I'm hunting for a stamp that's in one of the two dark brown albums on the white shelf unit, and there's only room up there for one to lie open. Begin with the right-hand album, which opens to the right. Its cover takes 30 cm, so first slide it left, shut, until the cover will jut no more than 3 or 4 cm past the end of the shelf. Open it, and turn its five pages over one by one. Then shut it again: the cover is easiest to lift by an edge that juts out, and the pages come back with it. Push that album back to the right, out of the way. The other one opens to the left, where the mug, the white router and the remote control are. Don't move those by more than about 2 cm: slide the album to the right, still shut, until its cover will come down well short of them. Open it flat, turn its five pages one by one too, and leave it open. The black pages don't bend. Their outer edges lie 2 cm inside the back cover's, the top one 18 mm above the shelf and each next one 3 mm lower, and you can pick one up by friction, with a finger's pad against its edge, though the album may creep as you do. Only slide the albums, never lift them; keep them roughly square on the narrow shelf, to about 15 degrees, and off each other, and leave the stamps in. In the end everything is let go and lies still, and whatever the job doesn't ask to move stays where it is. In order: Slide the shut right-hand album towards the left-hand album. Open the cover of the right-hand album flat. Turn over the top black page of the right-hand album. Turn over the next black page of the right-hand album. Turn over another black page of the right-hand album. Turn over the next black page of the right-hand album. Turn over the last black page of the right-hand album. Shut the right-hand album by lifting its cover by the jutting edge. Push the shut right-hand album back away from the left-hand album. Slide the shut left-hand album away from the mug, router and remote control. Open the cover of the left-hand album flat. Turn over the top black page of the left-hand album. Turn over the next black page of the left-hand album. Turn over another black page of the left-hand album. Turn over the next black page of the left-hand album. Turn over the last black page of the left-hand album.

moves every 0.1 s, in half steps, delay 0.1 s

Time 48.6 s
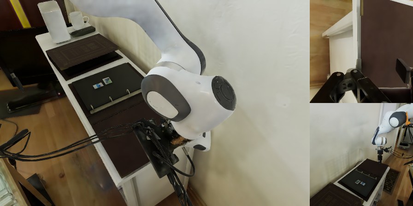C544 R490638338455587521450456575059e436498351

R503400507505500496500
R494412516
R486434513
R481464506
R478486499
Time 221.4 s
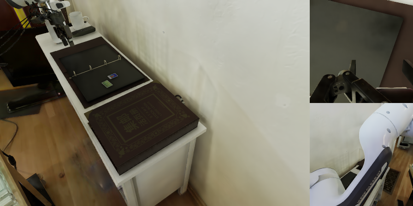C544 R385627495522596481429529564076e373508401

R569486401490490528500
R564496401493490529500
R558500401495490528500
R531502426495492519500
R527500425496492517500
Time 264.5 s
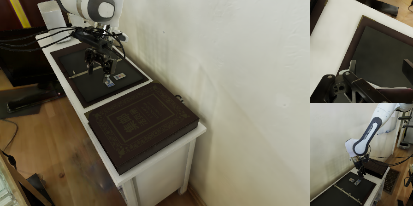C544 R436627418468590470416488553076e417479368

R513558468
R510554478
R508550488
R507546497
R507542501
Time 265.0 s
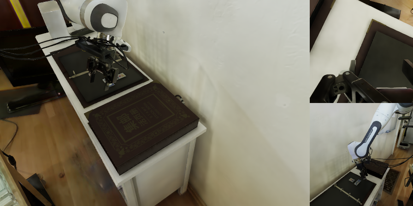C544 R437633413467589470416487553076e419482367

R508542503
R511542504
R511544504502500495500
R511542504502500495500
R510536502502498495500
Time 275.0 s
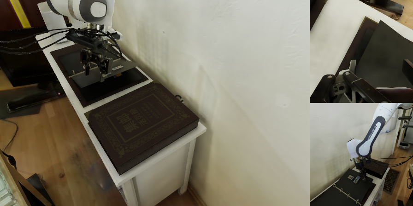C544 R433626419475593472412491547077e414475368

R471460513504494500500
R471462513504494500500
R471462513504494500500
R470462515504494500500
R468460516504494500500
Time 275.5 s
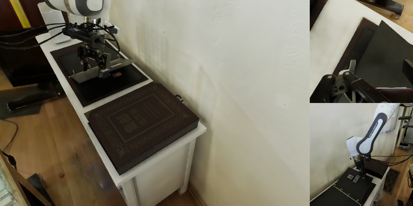C544 R432621420477593472411491545077e412472367

R468460518504492500500
R467460519504492500500
R467460519504492500500
R467462519504492500500
R467462519504492500500
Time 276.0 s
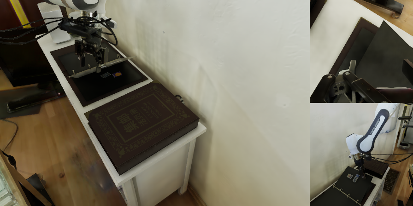C544 R430617422479594473410492543077e409468366

R466464517504492500500
R470468515504494500500
R468470516504494500500
R466470517504494500500
R467470519504494500500
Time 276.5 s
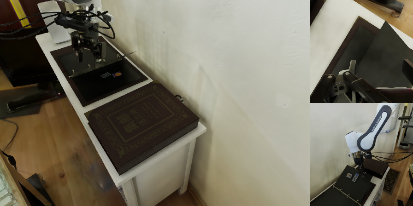C544 R429613424481595474409493541077e407465365

R465470519504492500500
R464470522504492500500
R464470522504492500500
R464472522504492500500
R464472522504492500500
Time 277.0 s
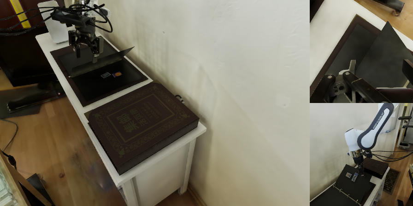C544 R427609427483595475408493538077e404463364

R464474522504492500500
R463474520504492500500
R466478517505494502500
R466482517505494502500
R465482515505494502500
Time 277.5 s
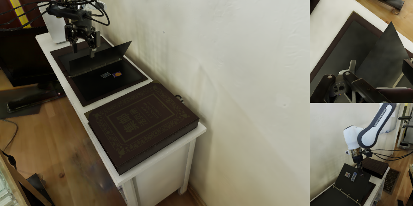C544 R424605430485596477407494535077e402461364

R470482515504494500500
R471478514504494500500
R476476515504496500500
R478474514504496500500
R478472516506496499500
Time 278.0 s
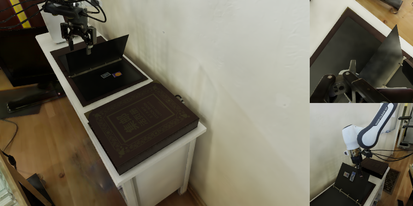C544 R421604434486596478405493532076e401461364

R478472516506496499500
R478472516506496499500
R478474514504496500500
R481476511
R485480504
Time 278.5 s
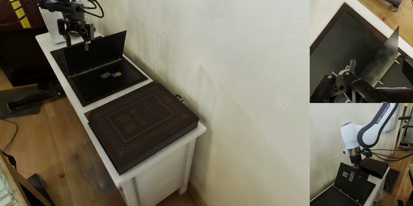C544 R418601437487597480404493529076e399460364

R489484500
R493486499
R492486497
R492486497
R492486497
R493488494
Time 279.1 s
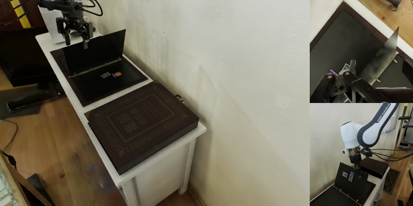C544 R417600438487597481404493529076e398459364

R494492492
R496496491
R499500492
R500502496
hold
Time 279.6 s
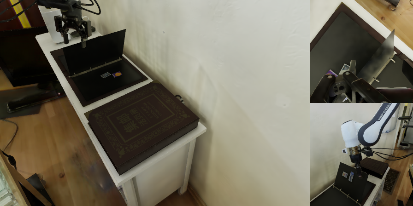C544 R416599438487597481405493529076e397458363

hold
hold
hold
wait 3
R486494528495508489500
R473488553493518479500
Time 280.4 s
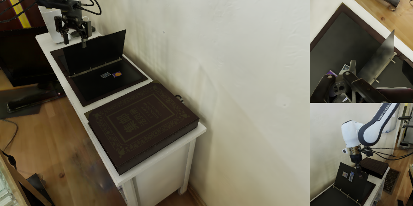C544 R416599437487597481405493529076e397458364

R472488556491520478500
R471490569487524471500
R476494576485528465500
R490502563487524469500
R489508572486526467500
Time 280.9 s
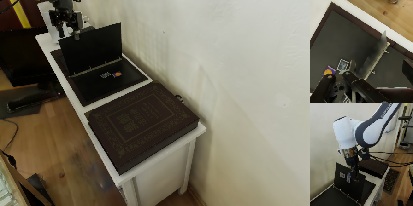C544 R408595447496597478409505541076e392459369

R490512578485530465500
R498514566487524471500
R495520574488526466500
R493524581486528462500
R501522567488524468500
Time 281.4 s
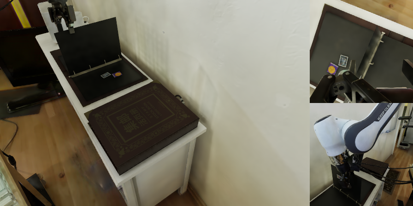C544 R403594458506595471419522554076e387465378

R494528577490522467500
R489532581492522466500
R495530570493518468500
R487546571500508474500
R484560570506502478500
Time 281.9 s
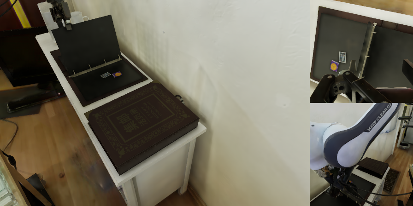C544 R397597470515593465430535562076e381476388

R482572569511498480500
R489560557510498483500
R488568558513496484500
R487574560513496486500
R484584564515494485500
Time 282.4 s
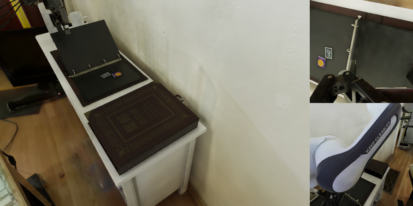C544 R391606478520593469431535563076e377485394

R491572554513496486500
R490580552514496487500
R492586551516496487500
R491588550516494487500
R495598544512496488500
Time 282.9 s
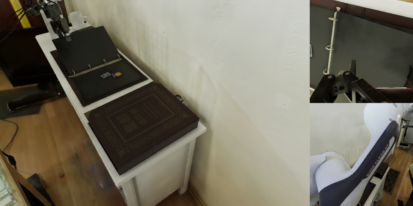C544 R386618485522595477430532564076e375493398

R498604536508498488500
R506582528506498489500
R507570527504498489500
R509560527503498488500
R503544533503498488500
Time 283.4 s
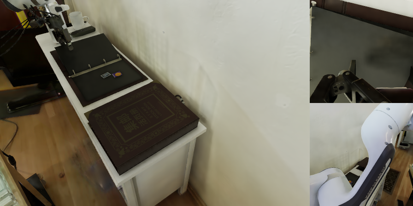C544 R383631489522596480429530564076e373504401

R495532544503498488500
R489506546502498488500
R488484544500498489500
R499444522500498489500
R509414501499498492500
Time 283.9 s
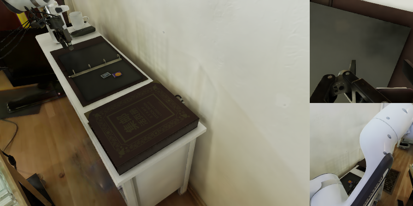C544 R382632495523596482430530565076e371510402

R534432468498502501507
R555454440498506512507
R569482418498510520506
R554500429499508518500
R549508427500508520500
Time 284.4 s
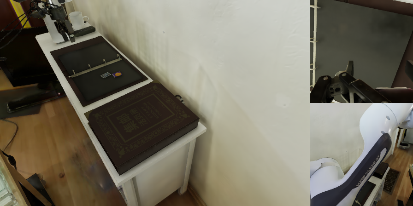C544 R389622492518597481431526568084e376501400

R542508425502506519500
R542508421502506521500
R531504435502504514500
R534500431502504514500
R535498429502506514500
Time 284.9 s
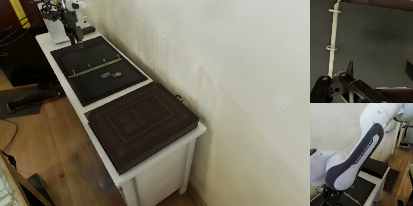C544 R400624481504598481432517571085e387493395

R540500420503506516500
R531500435503504512500
R534500431503504512500
R534500427503504512500
R537500419504506514500
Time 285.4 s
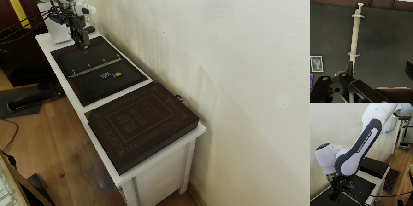C544 R408624470494598481434510574085e396487389

R529500435502504510500
R531498430503504512500
R532498428503504512500
R537500419504506514500
R529500435502504510500
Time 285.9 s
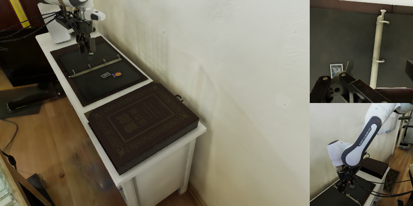C544 R416624458484597482436504577085e403483382

R530500433503506512500
R531500430503506512500
R535502424504508514500
R527502441504506509500
R530502439505506511500
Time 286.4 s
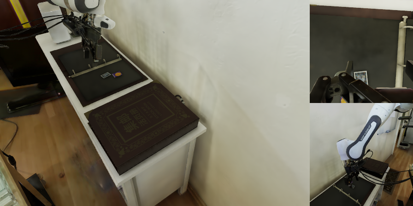C544 R424625445475595483439498579085e410480375

R531502435504506514500
R531504435504506514500
R538514427503506512500
R539524424501504508500
R535528430
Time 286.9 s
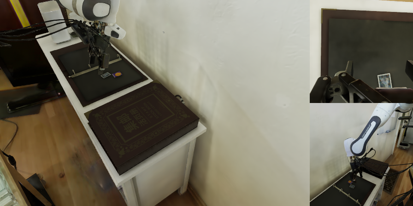C544 R432626433466593487443491582085e417479368

R526542443
R519552459
R516558471
R515558478
R513548486
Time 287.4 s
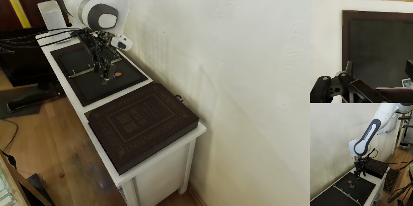C544 R436631423463592487444489582085e421481365

R512542493
R511538500
R511538504
R511538504
R511540506
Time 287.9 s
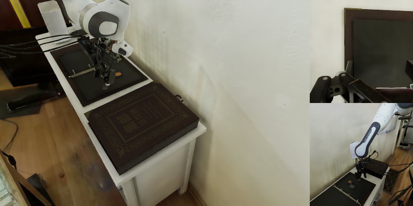C544 R436636422462592487445489582085e422484365

R511542506
R511538506
R511532504
R512528503
R512524503498498494500
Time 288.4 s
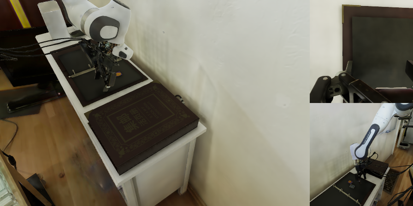C544 R436639422462592488445488583085e423486366

R512522502498498494500
R512520502498498494500
R509518501
R506514499
R504508500
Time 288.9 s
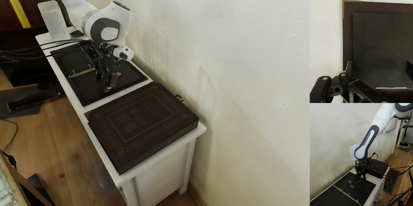C544 R437641423463592487444489582085e423488367

R504502498
hold
R501498497
hold
hold
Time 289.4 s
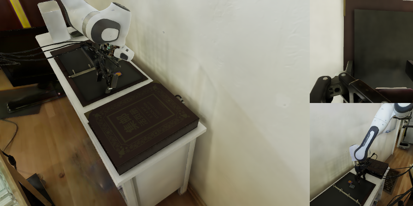C544 R437642423464592486444490582085e423489368

hold
hold
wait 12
R499498503
R498502505
R498504505
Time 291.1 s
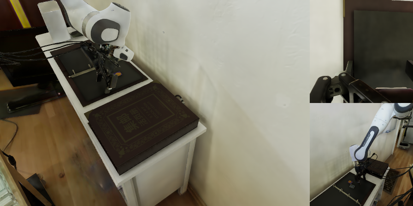C544 R437642423464592486444490582085e423489368

R498506505
R500510504
R500512504
R500514504
R499518503
R499520503
R500522504
R502520504
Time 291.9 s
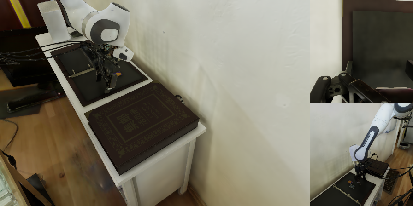C544 R437642423464592486444490582085e423489368

R502518504
R502516506
R504514505
R504514505
R504512505
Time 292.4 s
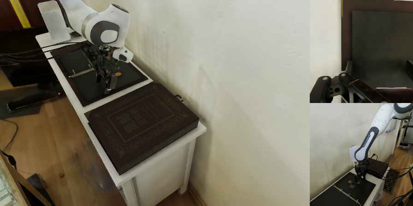C544 R436643423464592487444490582085e423489368

R500500500
hold
R500498500
R499496498
R499494498
R499492498
R497490497
R497488497
R497486497
R497484497
R497486497
R492488501
R488490507
R487490510
R482490514503498501500
R481490517
R484492513501498502500
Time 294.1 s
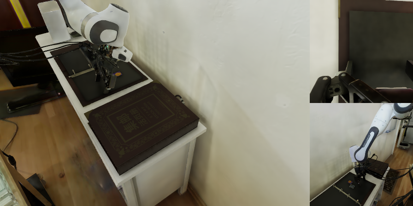C544 R435643424464592487444490582085e423489368

R485492515
R482488514
R481486512
R481484511
R480480509
R479476507501496502500
R476474506
R476470506
R478466505
R478462505
R478460505502496499500
R478458505
R478458505
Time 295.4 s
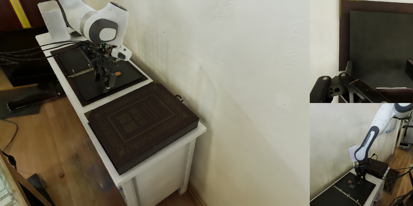C544 R435641424464592487443490582085e422488368

R478460505
R478462505
R478462505
R478462505
R478462505503496501500
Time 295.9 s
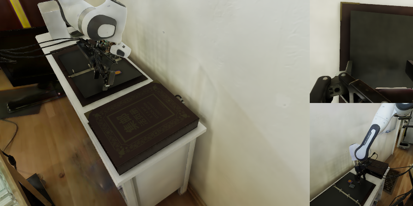C544 R435639424465593487443490581085e421485368

R478462505
R479462507
R477462508
R477462508
R477460508503496501500
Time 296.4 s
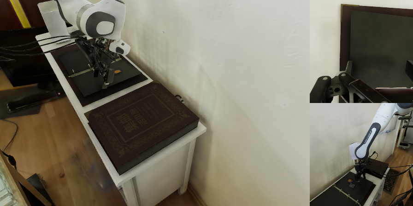C544 R435636424466593487442490581085e420483367

R477460508
R477460508
R477460508
R477460508503496501500
R477460508
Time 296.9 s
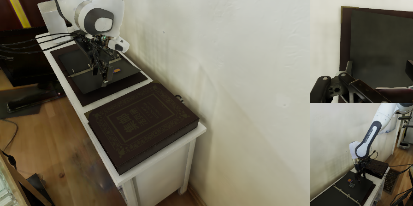C544 R434634424467593487441490580085e419481366

R477460508
R477460508
R475460508503496501500
R475460508
R475458508
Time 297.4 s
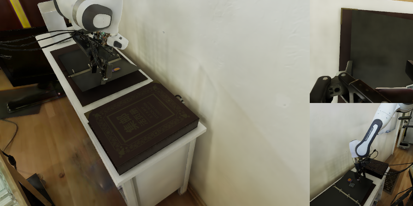C544 R434631425468594487441490580085e418479366

R473456509503496501500
R472454510503496501500
R471452513504494500500
R471452513504494500500
R471452513504494500500
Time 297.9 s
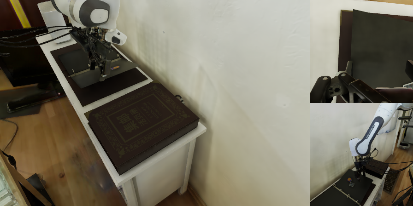C544 R433627426469594488439490579085e417476365

R471452513504494498500
R471454513504494498500
R471458513503494501500
R471460513503494501500
R470460515503494501500
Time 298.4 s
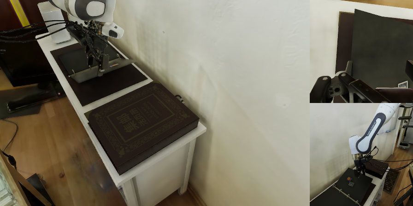C544 R432622427470595488438490578085e414472364

R468460516504494498500
R467458519504494498500
R467458519504492498500
R465458519504492498500
R467460519504494500500
